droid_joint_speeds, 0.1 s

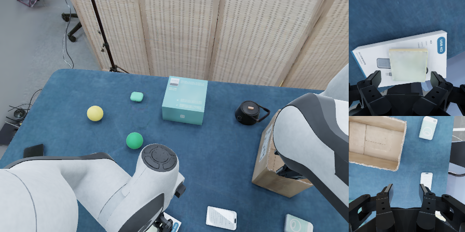R joints 2 -22 -1 -147 5 123 45, 402 -221 271, -2 7 -100, -100 0 2, 45. L joints -23 -6 -10 -165 -2 145 -44, 244 95 75, -21 12 -97, -52 -85 1, 85. Camera 155 -2 785, 54 10 -84, 17 -99 -1

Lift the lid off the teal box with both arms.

[0.12, 0.84, 0.00, 0.53, 0.29, 0.32, -0.09, 0.95, 0.24, 0.21, 0.27, 0.38, 0.15, 0.10, 0.96, 0.00]
